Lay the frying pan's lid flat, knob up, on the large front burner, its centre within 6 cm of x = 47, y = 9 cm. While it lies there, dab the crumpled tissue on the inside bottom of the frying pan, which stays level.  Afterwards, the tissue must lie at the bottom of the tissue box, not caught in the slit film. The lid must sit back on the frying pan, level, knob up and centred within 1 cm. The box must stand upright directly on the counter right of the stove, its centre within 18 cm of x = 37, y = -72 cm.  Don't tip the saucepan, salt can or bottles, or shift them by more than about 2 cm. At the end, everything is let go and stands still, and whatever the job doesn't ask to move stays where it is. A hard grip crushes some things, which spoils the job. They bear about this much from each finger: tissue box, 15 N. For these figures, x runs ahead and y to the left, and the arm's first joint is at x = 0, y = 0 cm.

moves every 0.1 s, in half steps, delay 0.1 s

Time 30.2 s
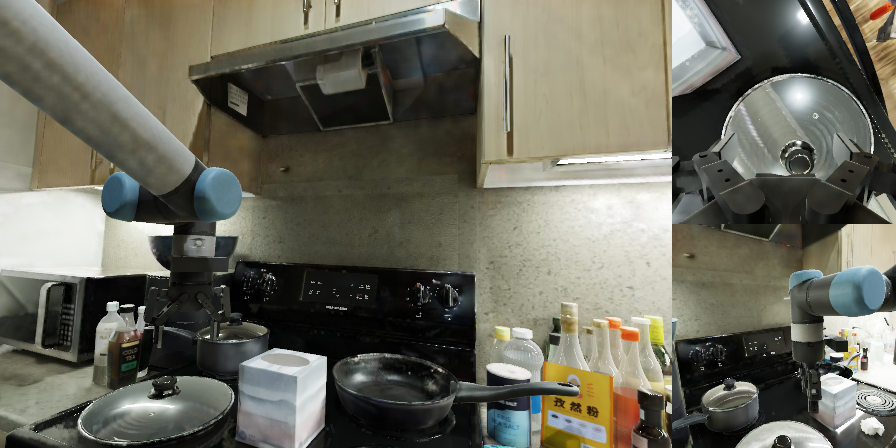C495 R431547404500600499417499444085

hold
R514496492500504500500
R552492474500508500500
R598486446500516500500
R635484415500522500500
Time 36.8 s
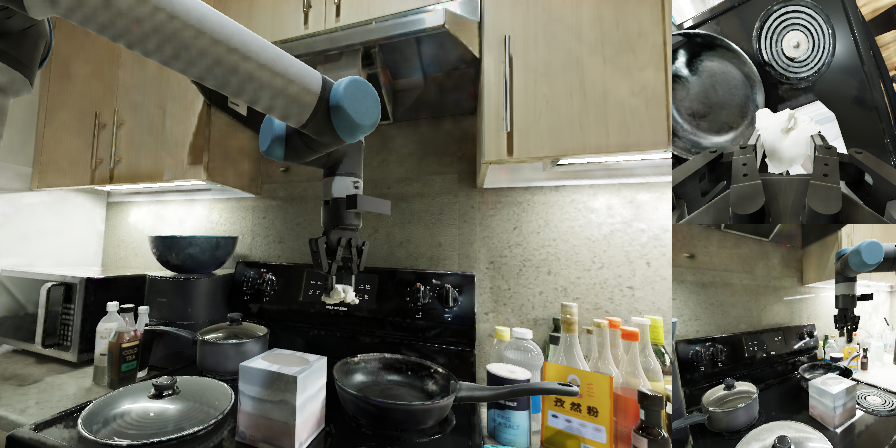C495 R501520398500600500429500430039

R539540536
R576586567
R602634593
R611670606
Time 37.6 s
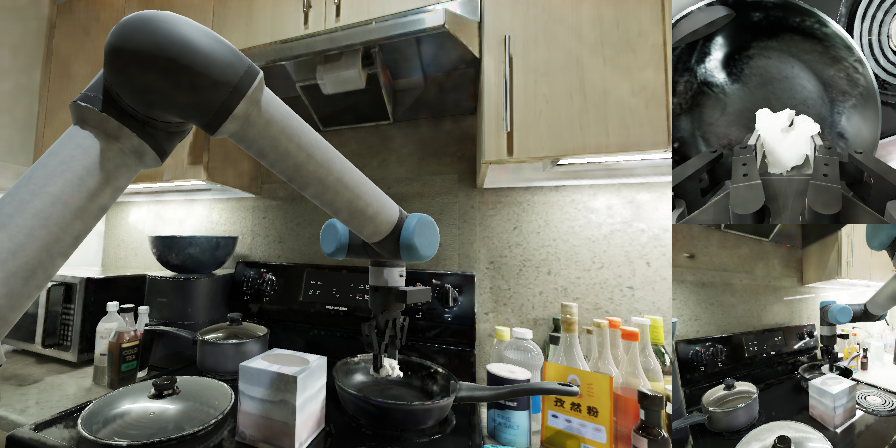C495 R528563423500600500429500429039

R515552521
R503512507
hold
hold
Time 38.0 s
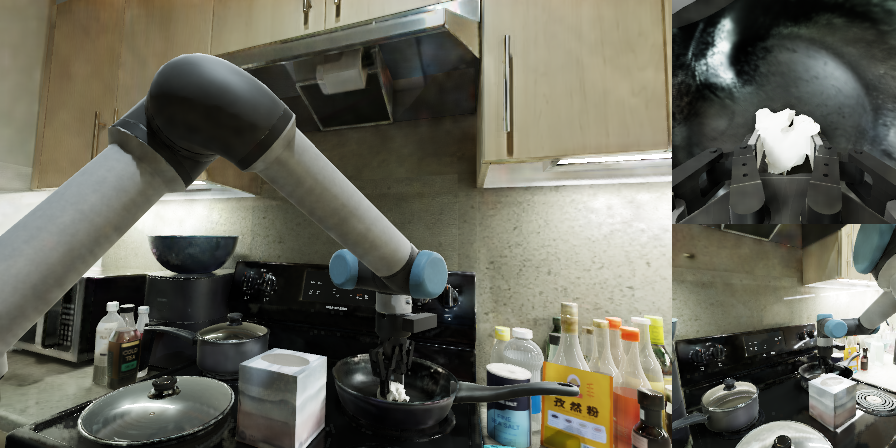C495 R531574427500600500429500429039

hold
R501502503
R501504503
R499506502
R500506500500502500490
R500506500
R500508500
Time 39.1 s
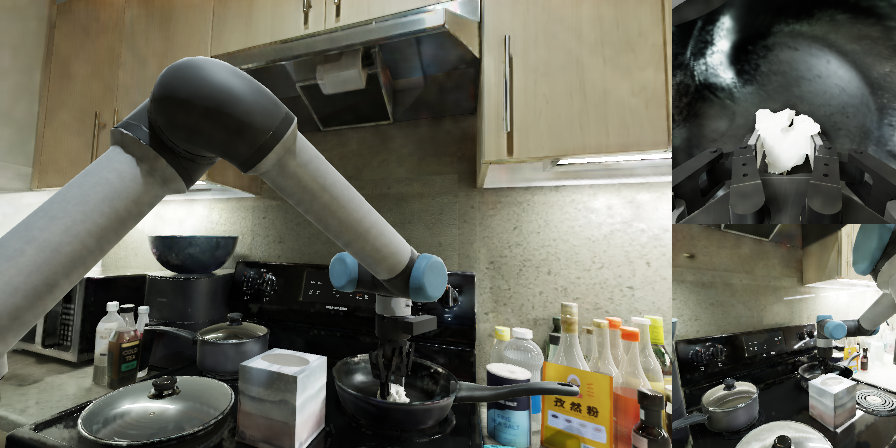C495 R531575428500600500429500430039

R500500500
hold
hold
hold
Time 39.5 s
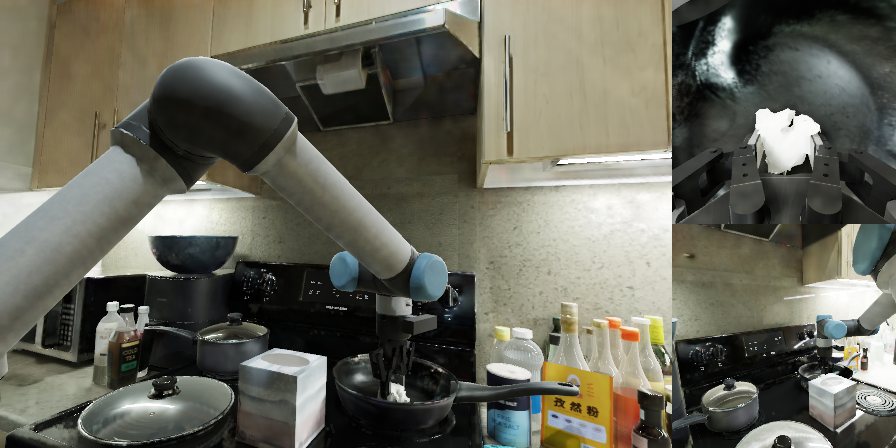C495 R532575428500600500429500430039

hold
R498474499
R498448499
R479414492500494500490
R460400481500486500490
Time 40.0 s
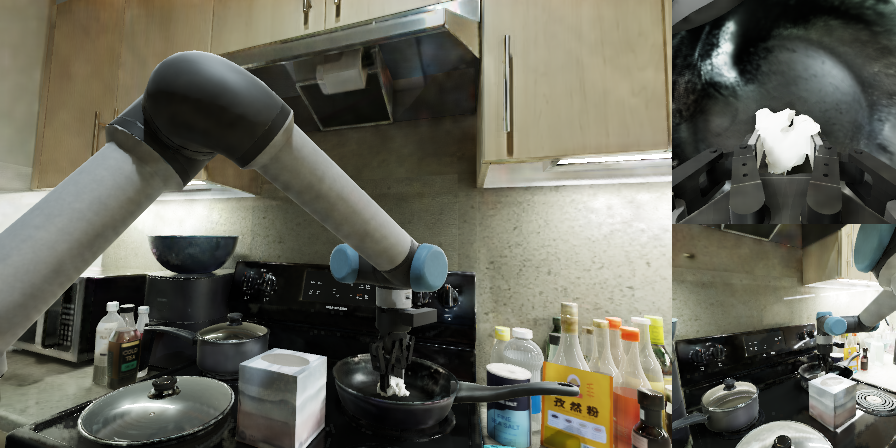C495 R531569427500600500429500430039

R429398467500474500490
R414410460500468500490
R402420457501466498490
R402420457501466498490
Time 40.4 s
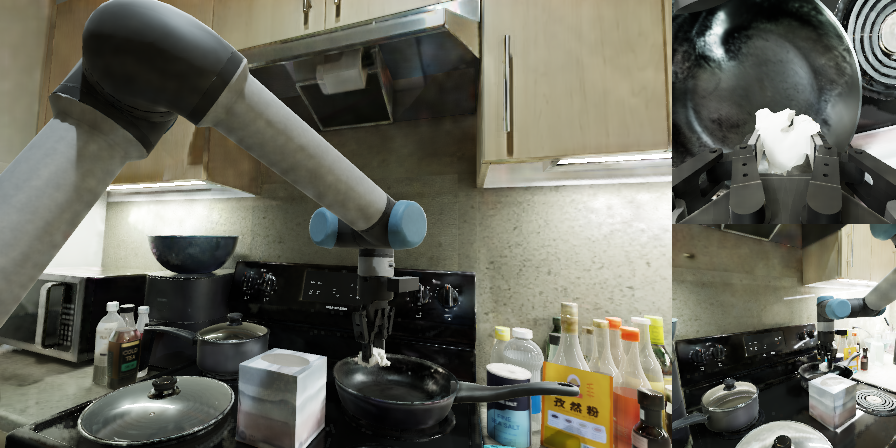C495 R518553421499600500441499420039

R405424456501466498490
R411426458500468500490
R445454475500480500490
R476478489500492500490
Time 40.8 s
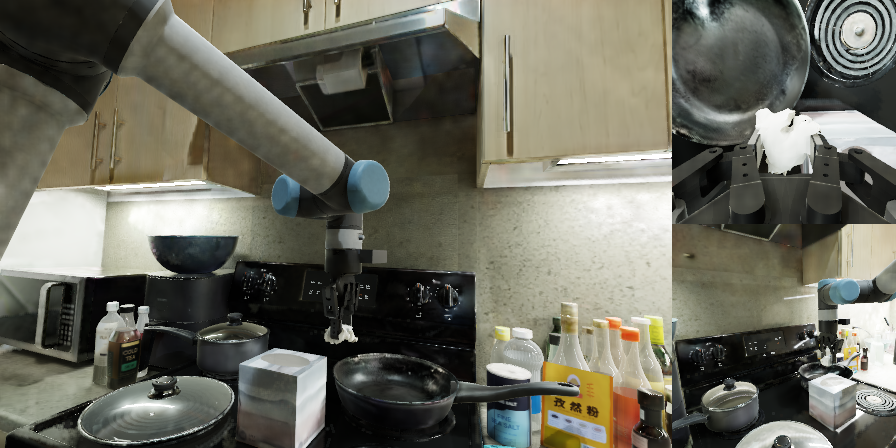C495 R502540414500600500458500409039

hold
hold
R470494488
R407492460
R352494434
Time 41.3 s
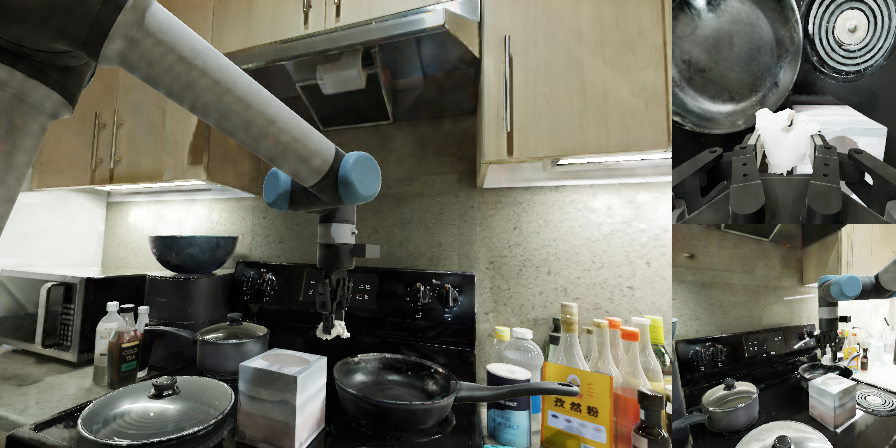C495 R496539412500600500460499409039

R364498438
R427498466
R482498491
hold
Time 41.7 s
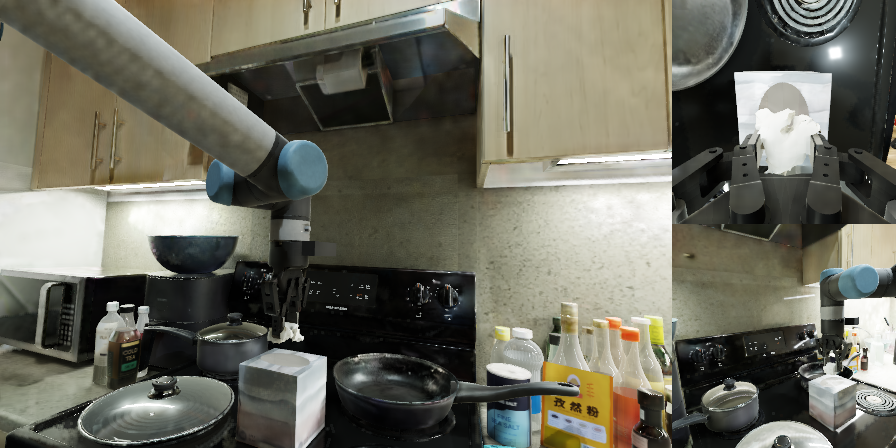C495 R477539403500600500460499409039

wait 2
R501516503500506500490
R498552506500520500490
R497566508500524500490
R497544505500516500490
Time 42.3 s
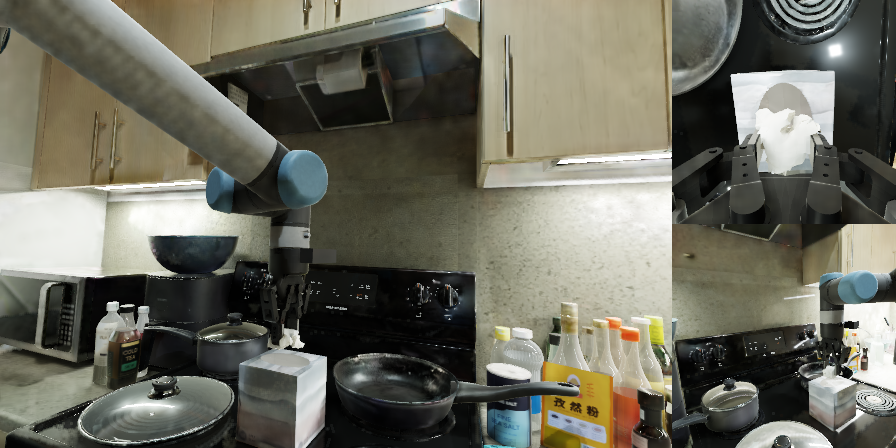C495 R477544403500600500453500412039

R499514502
hold
hold
hold
R500502500500500500530
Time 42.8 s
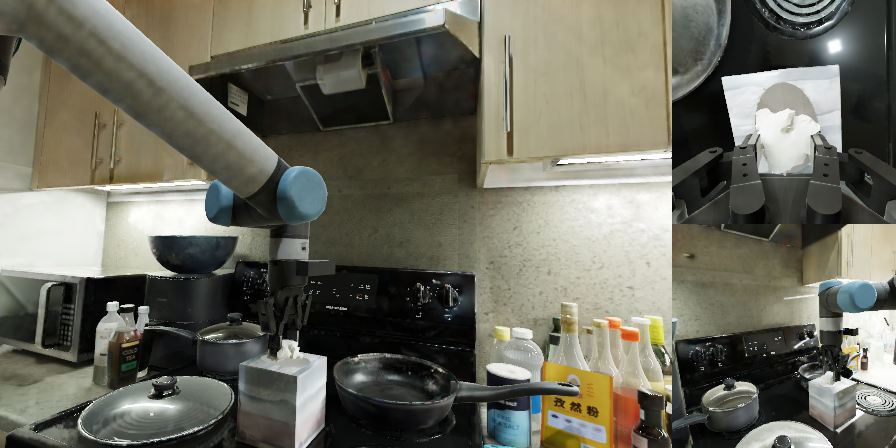C495 R477547404500600500450500414039

R500502500500500500530
R500500500500500500530
R500500500500500500523
R500500500500500500512
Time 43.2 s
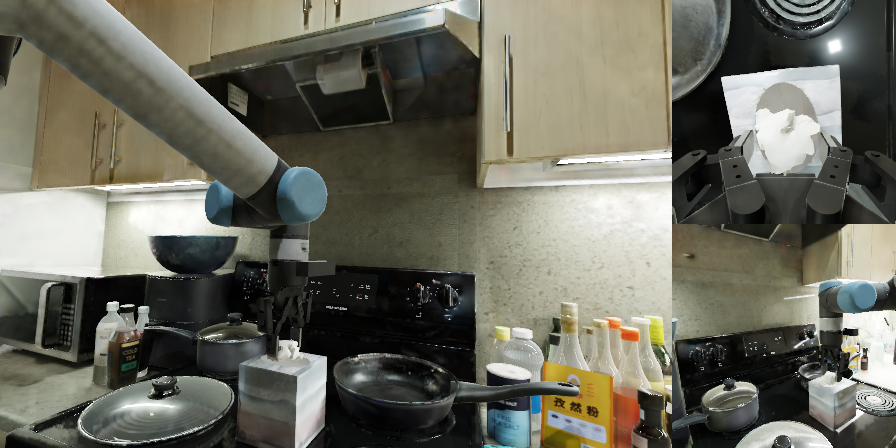C495 R477547404500600500450500414063

hold
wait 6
R497480493500498500500
R494460487500496500500
R493460481500494500500
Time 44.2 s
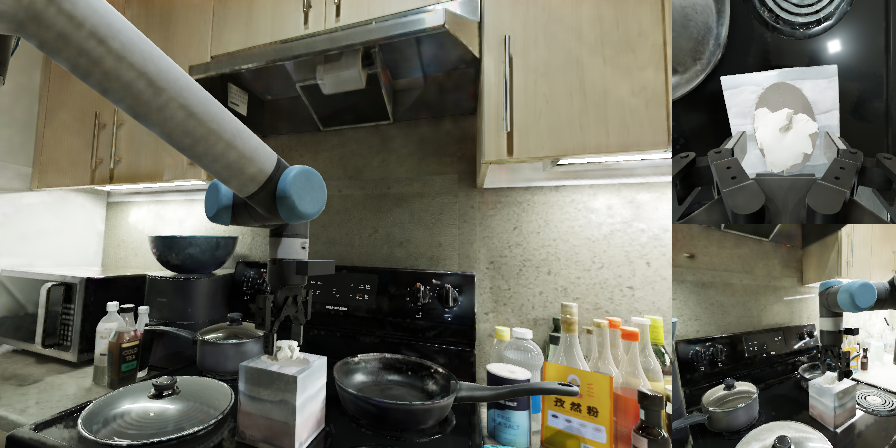C495 R476546403500600500450499413069

R495474482501494498500
R495486485501494498500
R497488486500494500500
R499490487
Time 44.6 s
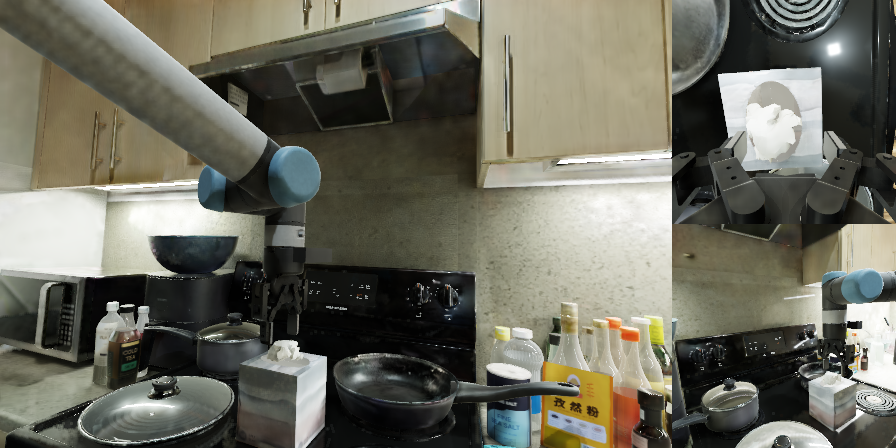C495 R475541400500600500454500411069

R499492487500496500500
R496492491
R496492491501496498500
R496492491
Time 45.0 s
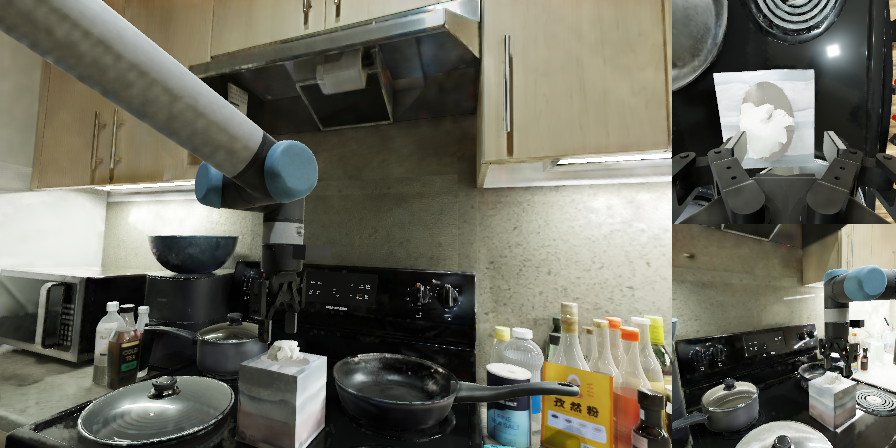C495 R474540399500600500456500410069

R499494490500496500500
R498494492
R498496492
R499494494500498500500
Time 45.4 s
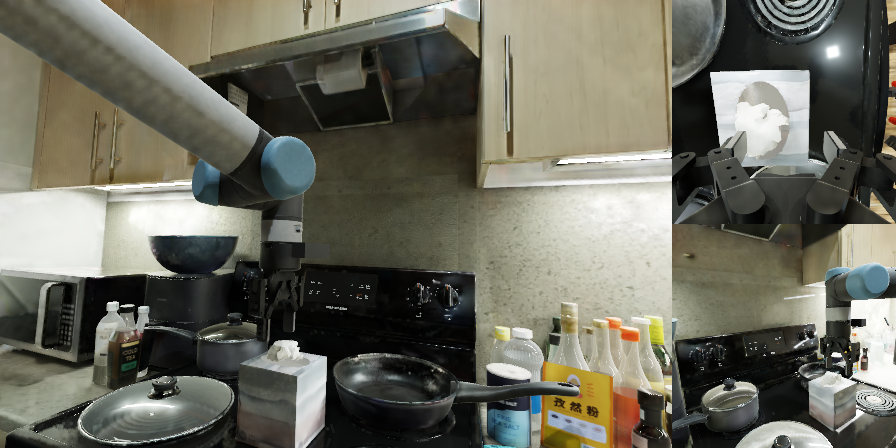C495 R474539397500600500457500410069

R500496493
R499494494
R499494494501498498500
R499494494
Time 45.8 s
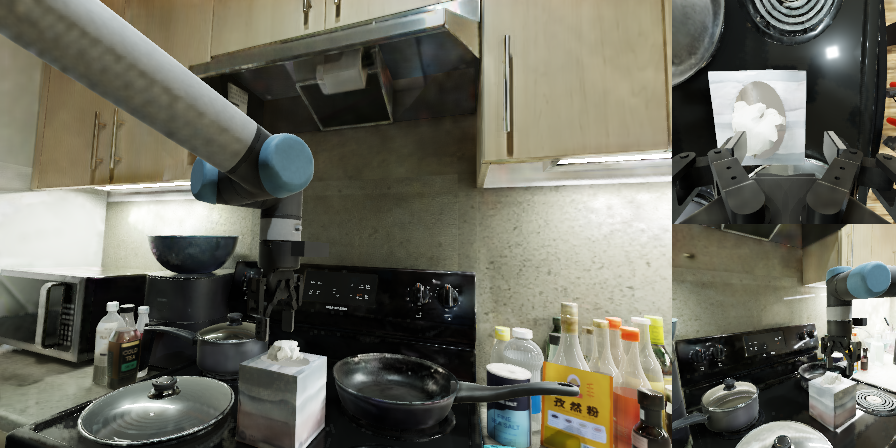C495 R473539396500600500458499409069

R500494493
R500494493500498500500
R499496494
R499496494
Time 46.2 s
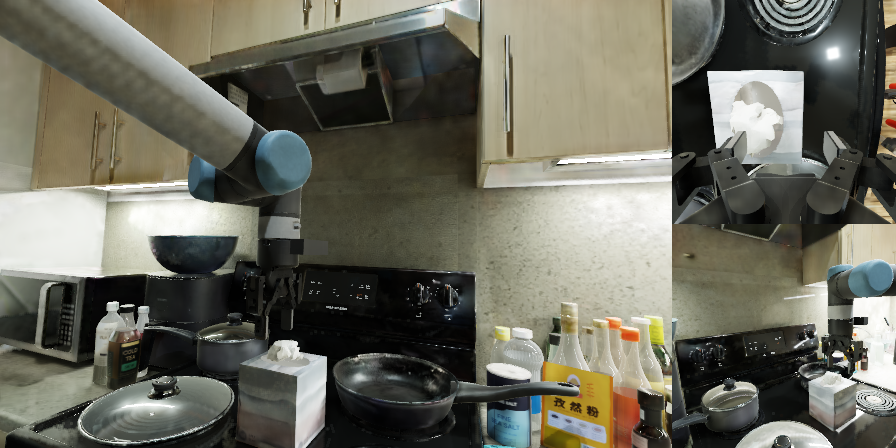C495 R473538396500600500459500409069

R499496494500498500500
R499496494
R499498494
R499498497
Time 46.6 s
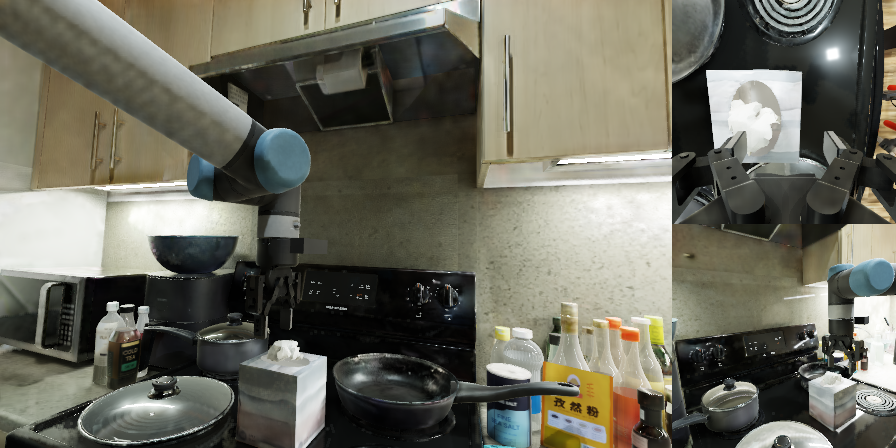C495 R473538395500600500460500408069

hold
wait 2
R502528501
R505594503
R502648501500504500500
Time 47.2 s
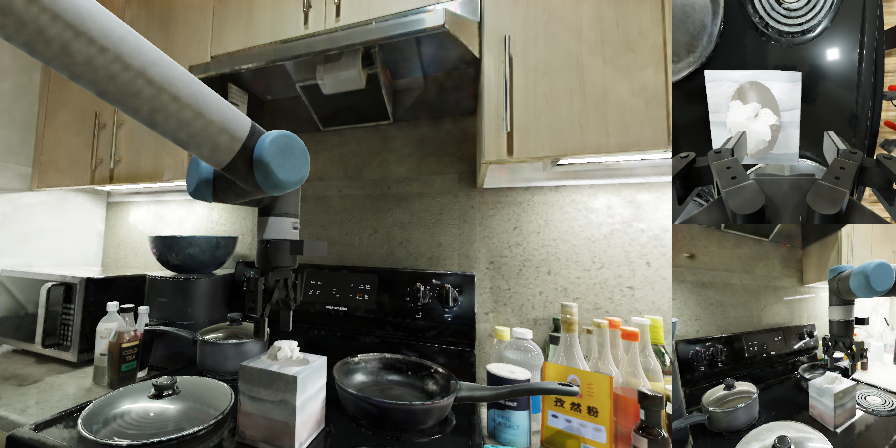C495 R473541395500600500460500408069

R497636498
R495572497
R498520499
hold
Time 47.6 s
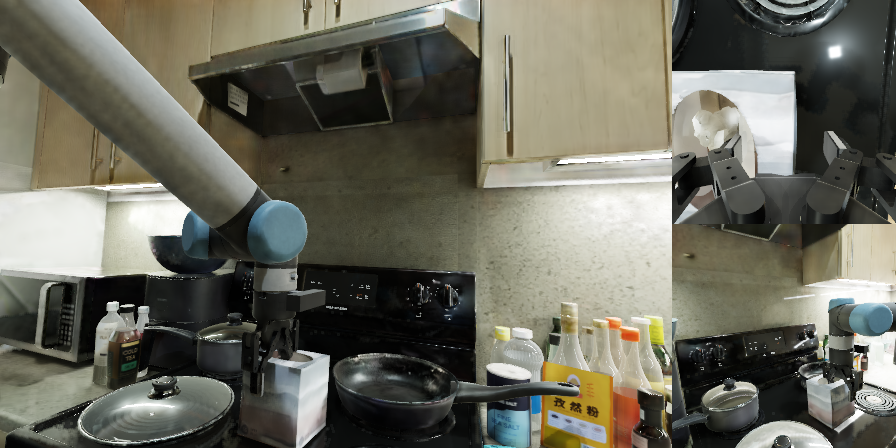C495 R473560395500600500459500409069

hold
hold
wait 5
R501502503
R502504504
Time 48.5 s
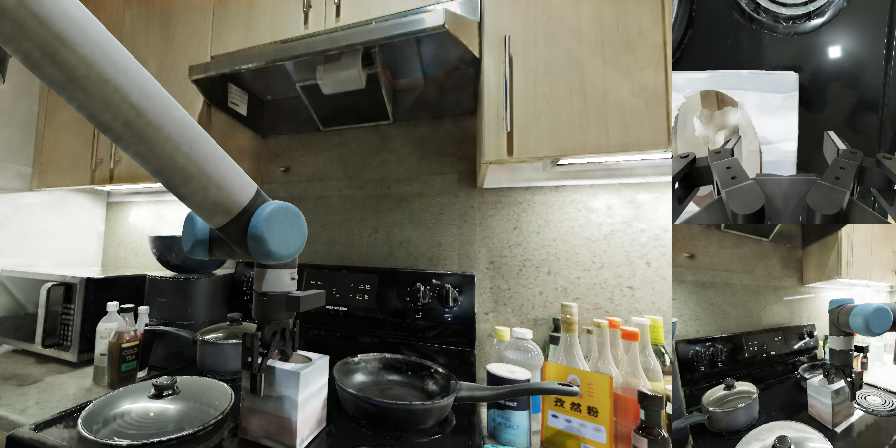C495 R473561395500600500459500409069

R503504507
R503504507
R503502507
R504502505
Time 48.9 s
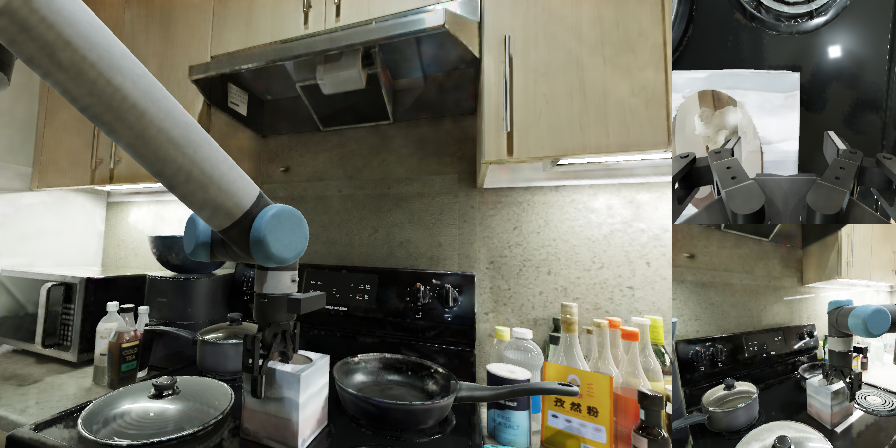C495 R473562396500600500459500409069

R502500504
R502500504
R504500505
R504502505
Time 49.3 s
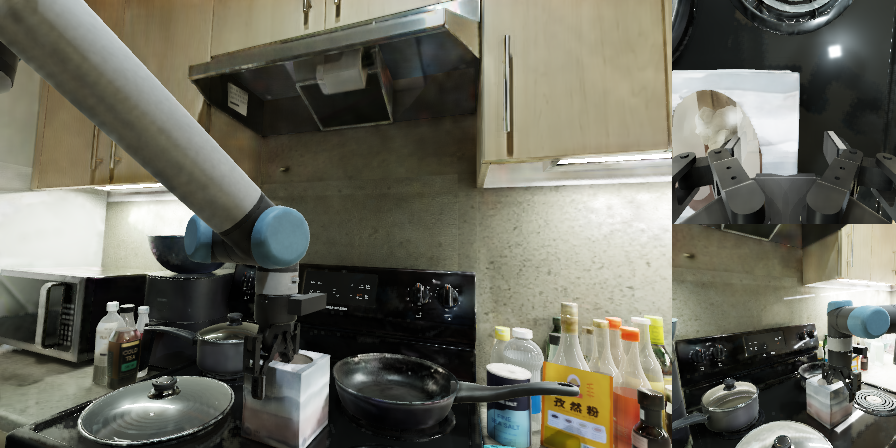C495 R473562396500600500459500409069

R503502507
R503502507
R503500507
R504500505
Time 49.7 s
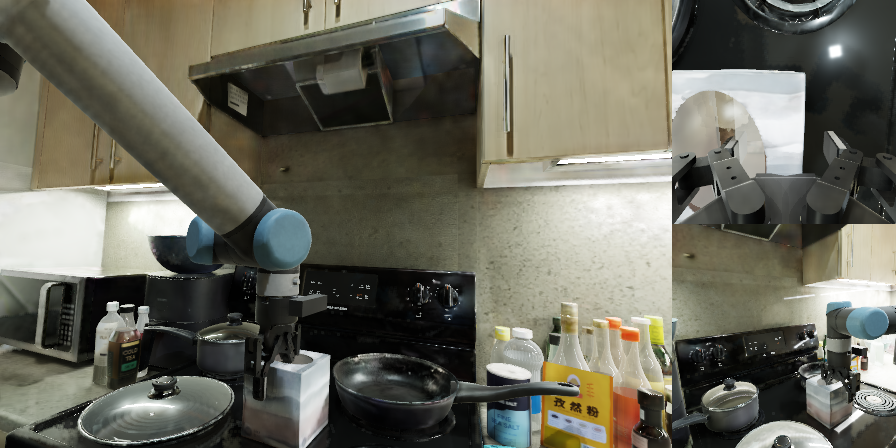C495 R473563397500600500459500409069

R504500505
R502500504
R502498504
hold
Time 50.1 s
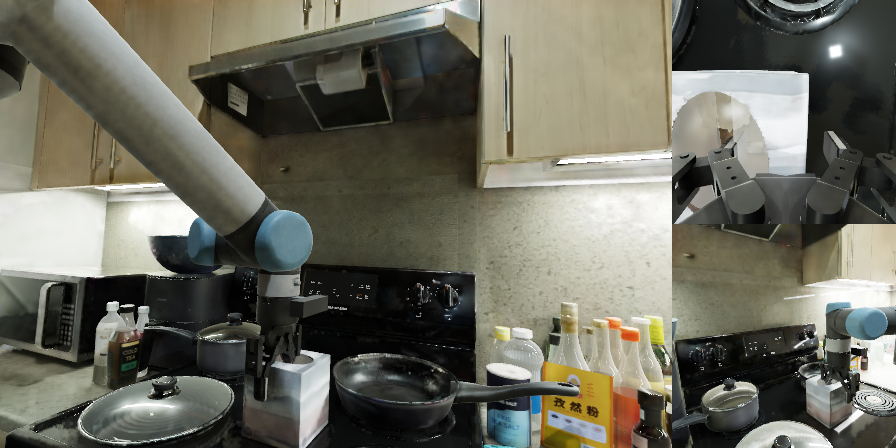C495 R474563397500600500459500409069

hold
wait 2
R500494500
R500488500
R500482500
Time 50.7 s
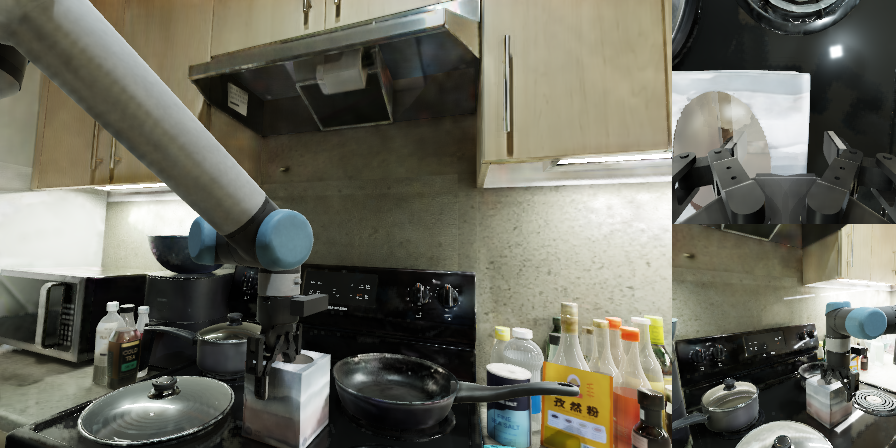C495 R474562397500600500459500409069

R500480500
R500478500
R500474500
R500470500
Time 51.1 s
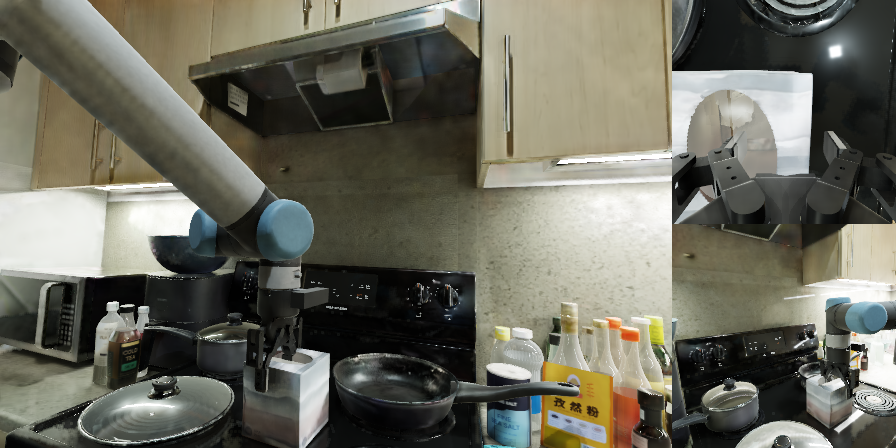C495 R474559397500600500459500409069

R500466500
R500458500
R500450500
R500424500
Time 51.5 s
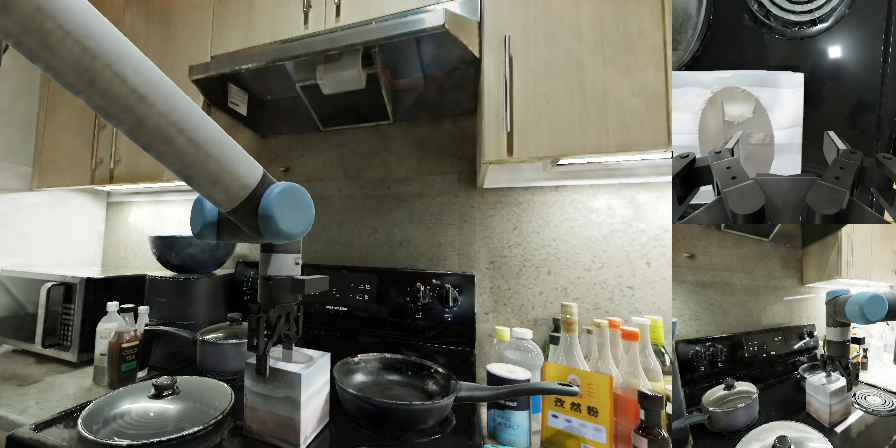C495 R474553397500600500459500409069

R500402500
R500426500
R500468500
hold
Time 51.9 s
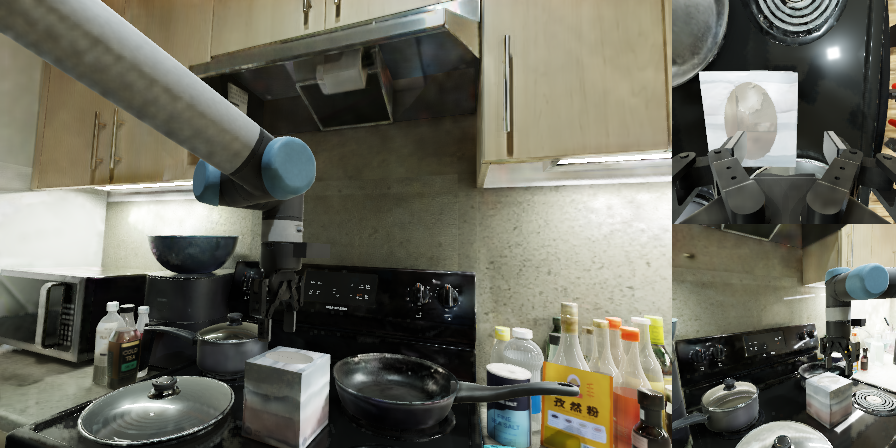C495 R474540397500600500459500409069

hold
R486502508
R448512533
R395526561
R341540579
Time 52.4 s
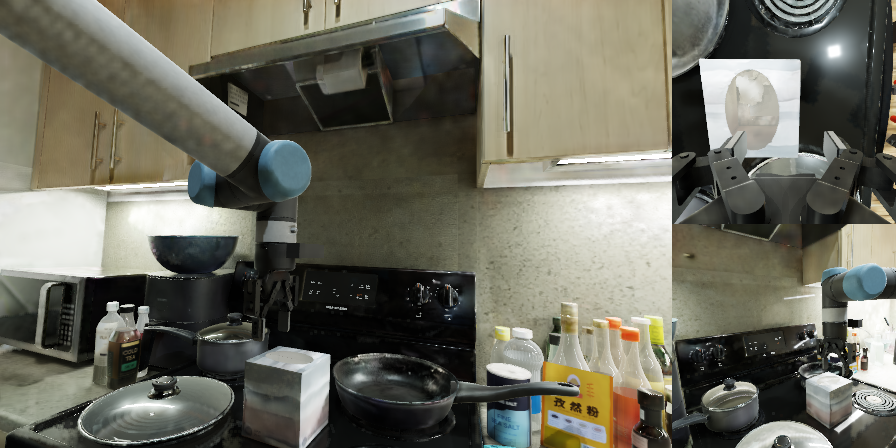C495 R468541401500600500459500409069

R307548576
R293550565
R303546545
R335538525
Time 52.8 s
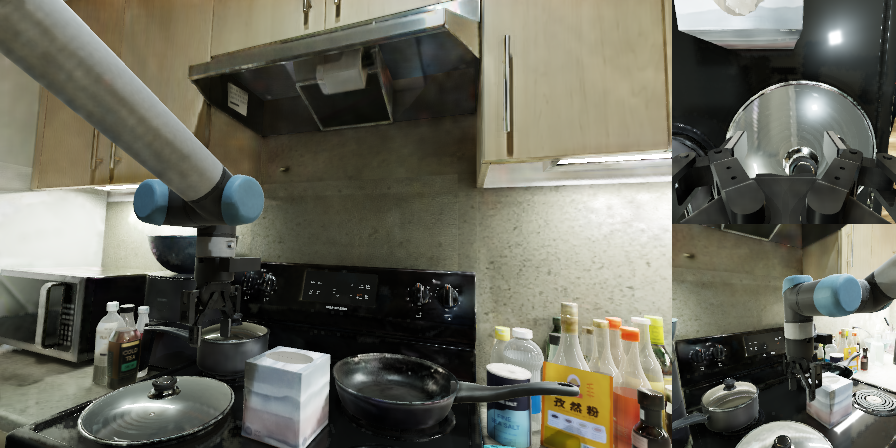C495 R434548415500600500459500409069

R390526509
R451514499
R489506498
R501504498
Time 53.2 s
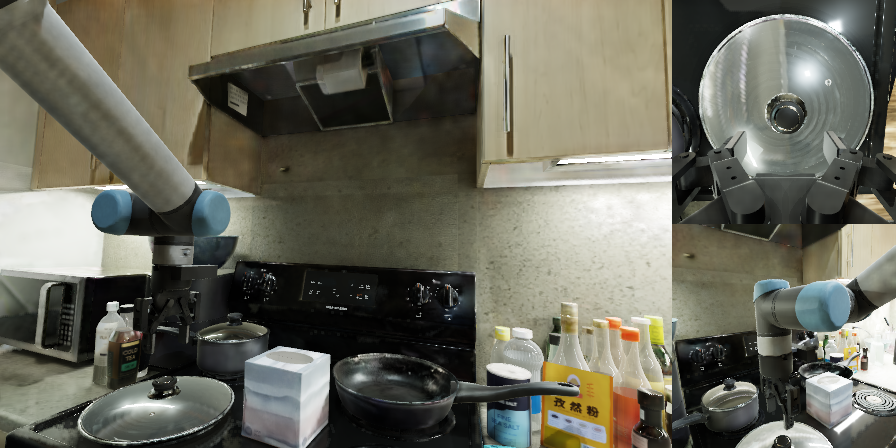C495 R416552417500600500459500409069

R501504498
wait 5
R502524501
R501574503
R499618502
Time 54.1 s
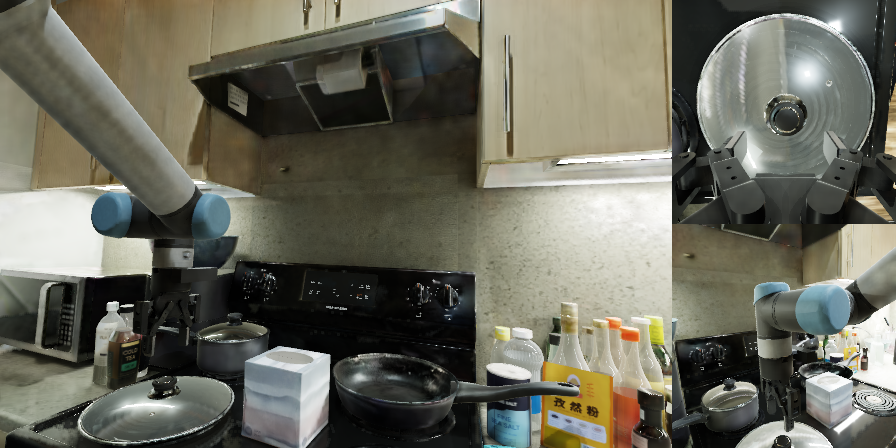C495 R416555417500600500459500409069

R498608499
R498558496
R498514499
hold
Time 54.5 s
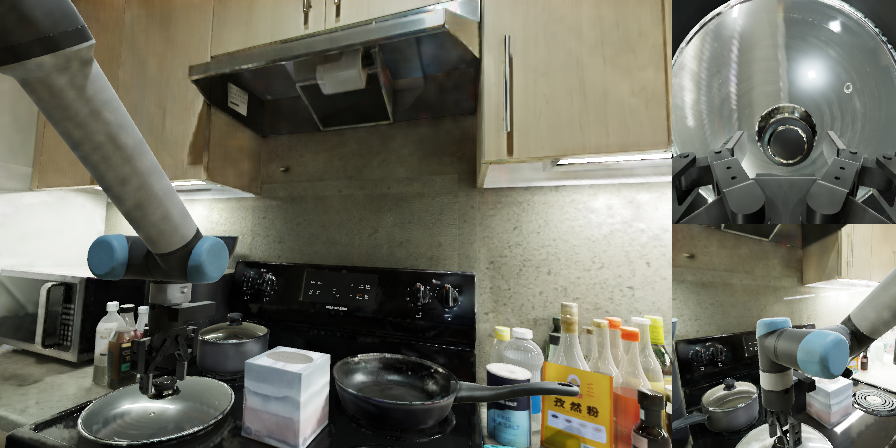C495 R416571417500600500459500409069

hold
hold
R500500500500500500460
R500500500500500500460
R500500500500500500460
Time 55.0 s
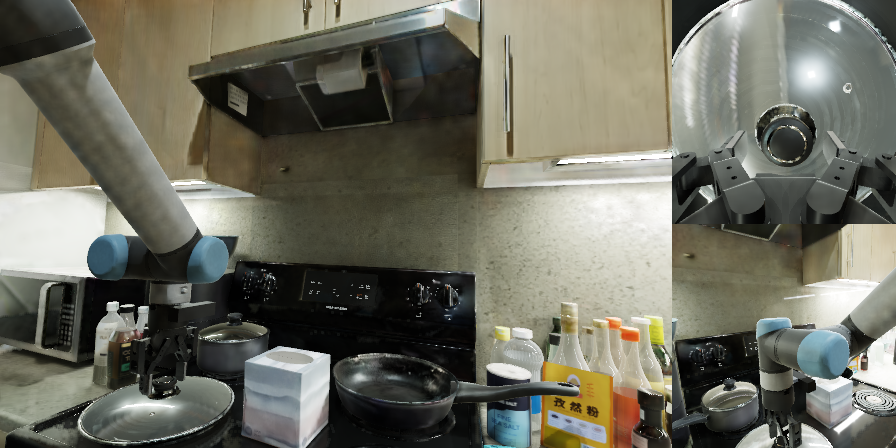C495 R416571417500600500459500409061

R500500500500500500460
R500500500500500500461
R500500500500500500463
R500500500500500500463
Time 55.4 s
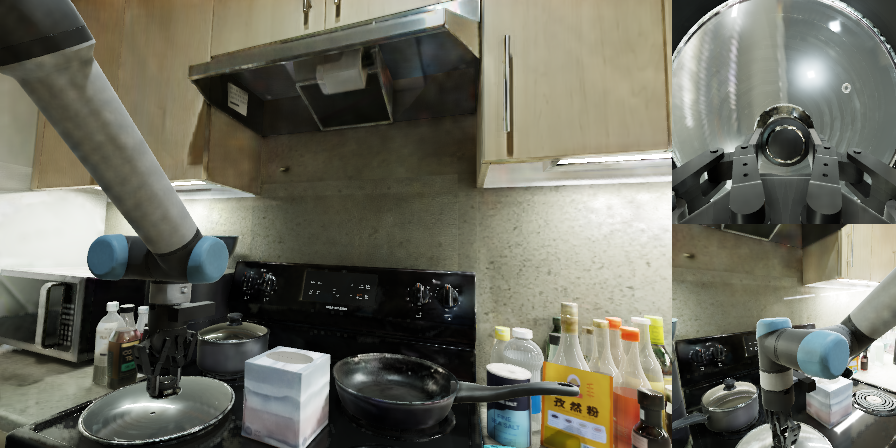C495 R416571417500600500459500409038

R500500500500500500463
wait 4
R500474500
R500450500
R500408500
R501386503
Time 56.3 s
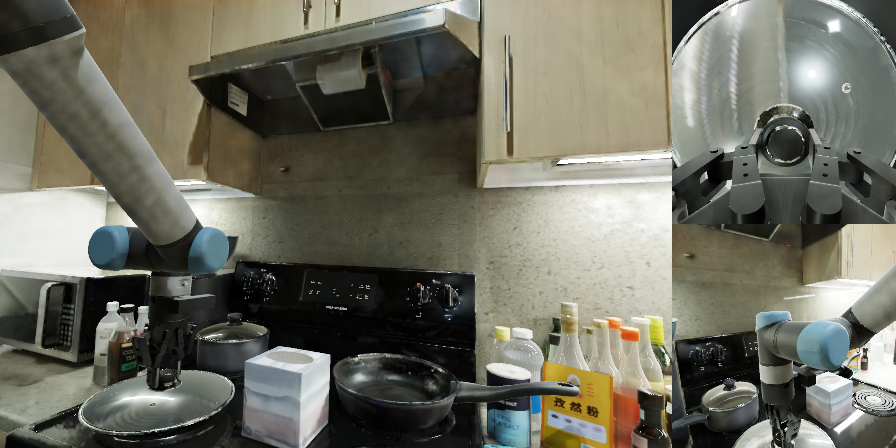C495 R416565417500600499459499409038

R502368504
R502368504
R528384504
R552398507
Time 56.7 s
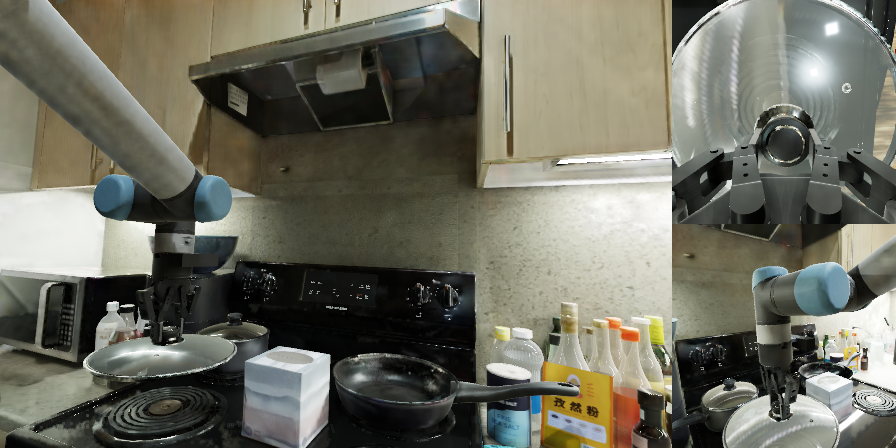C495 R416543417500600499459499409038

R546442506
R518472505
R502496501
R502494501
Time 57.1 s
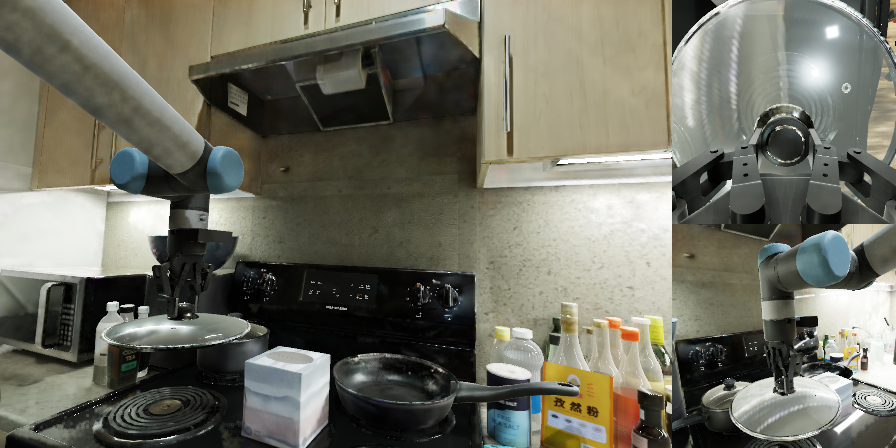C495 R422534417500600499459499409038

R502494501
R502494501
R502496501
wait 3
R520496513
R578490542
R660484573
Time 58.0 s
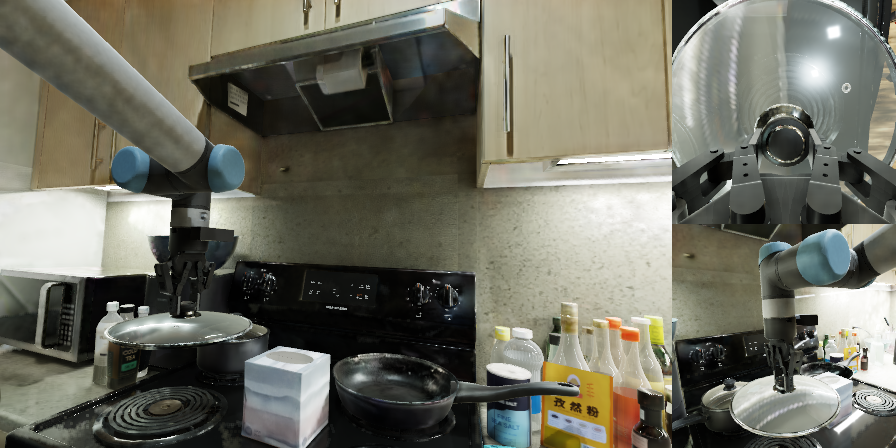C495 R425533419500600500459500409038

R743484588
R807490576
R712500542
R728508517
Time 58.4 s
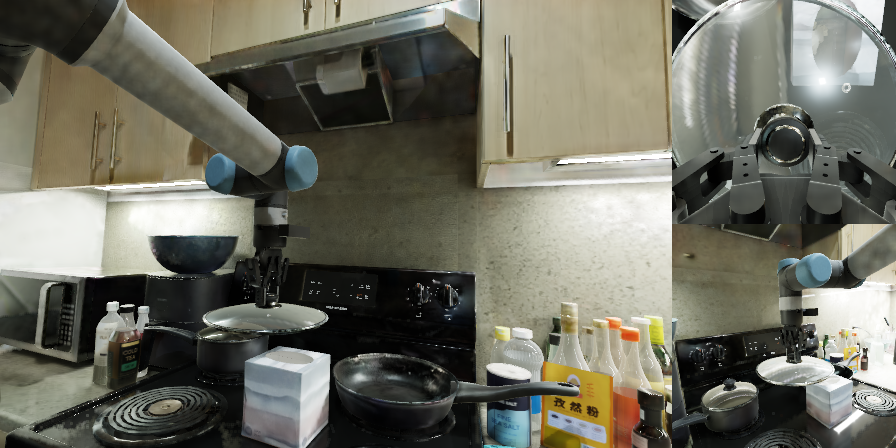C495 R468530433501600500459500409038

R757516495
R724514491
R692520470
R671522462
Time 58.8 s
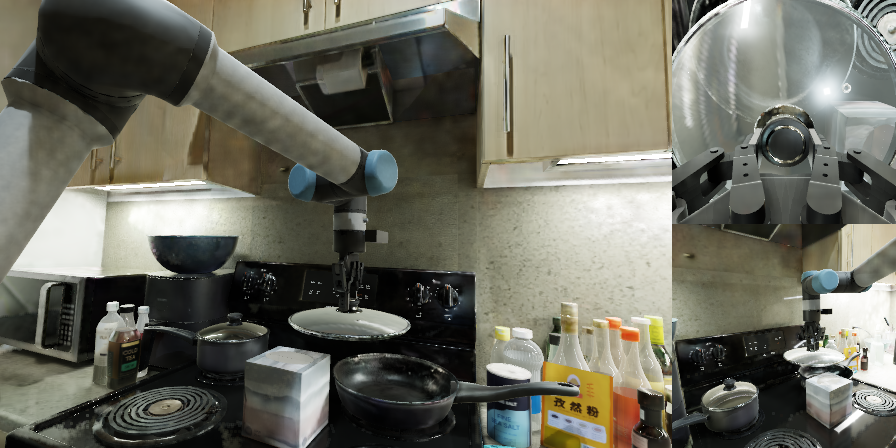C495 R508531433501600500459500409038

R672522457
R573514478
R516508494
R497506501
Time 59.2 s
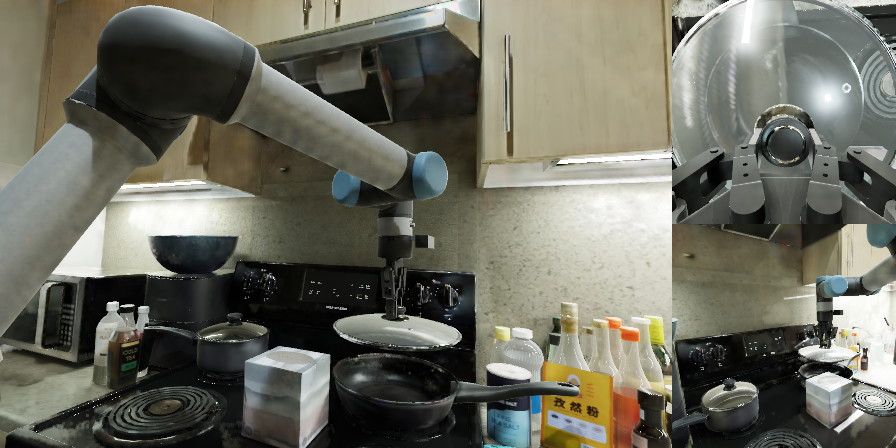C495 R532533427501600500459500409038

R497506501
R497506501
R497506501
R497504501
R497504501
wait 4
R503546502
R503630502
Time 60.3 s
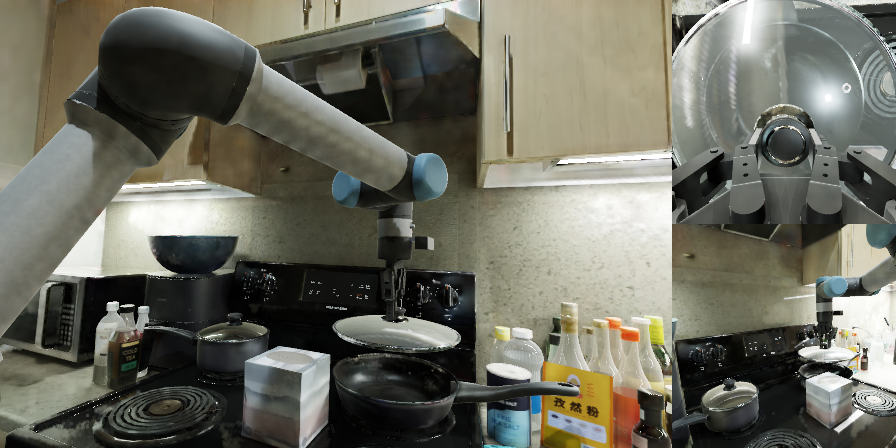C495 R531535427500600500459500409038

R500662500
R497604498
R498528499
hold
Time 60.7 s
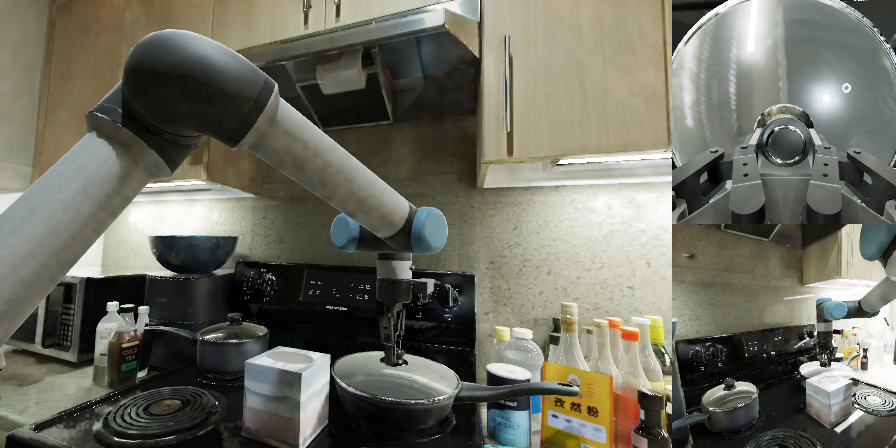C495 R531556427500600500459499409038

hold
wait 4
R502498501500500500514
R502498501500500500511
R500498500500500500511
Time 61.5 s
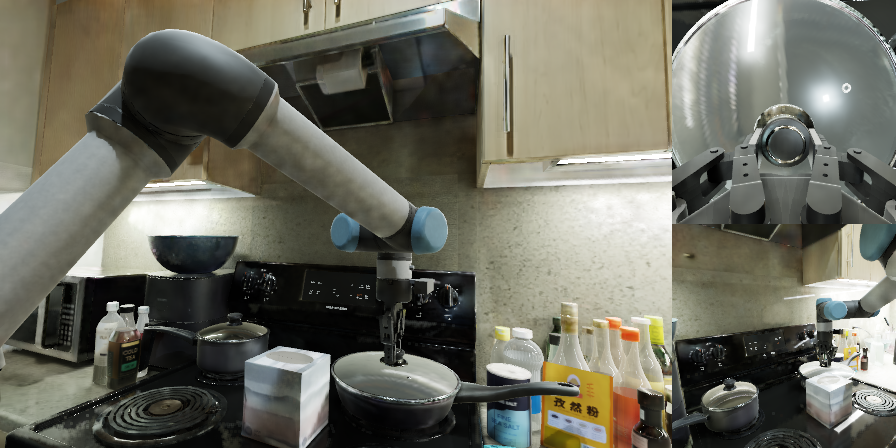C495 R531556427500600499459499409040

R500500500500500500507
hold
hold
hold
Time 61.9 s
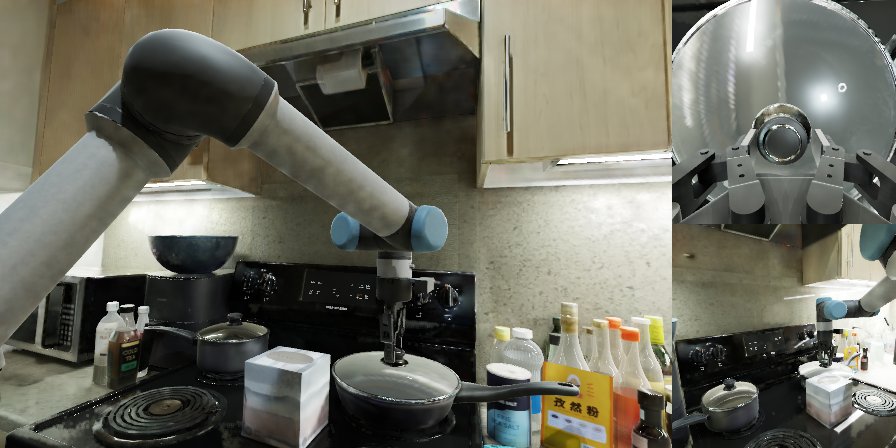C495 R531556427500600500459500409048

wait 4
R498484499
R498466499
R485440490
R470426483
R451426473
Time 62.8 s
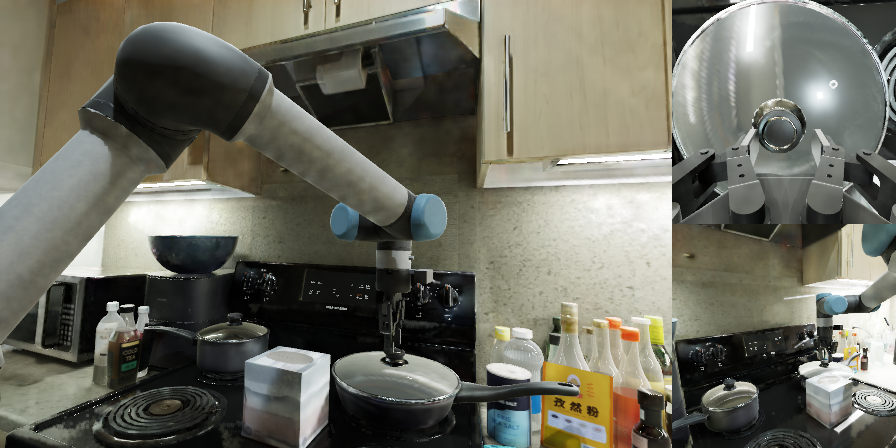C495 R530549426500600499459499409048

R441438470
R457466478
R482484491
hold
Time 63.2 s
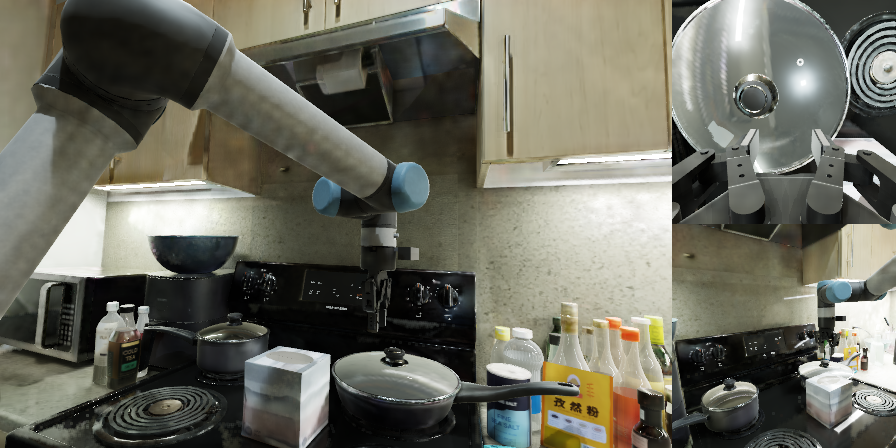C495 R522540422500600500459500409048

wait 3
R485496493
R452492479
R405488456
R364488438
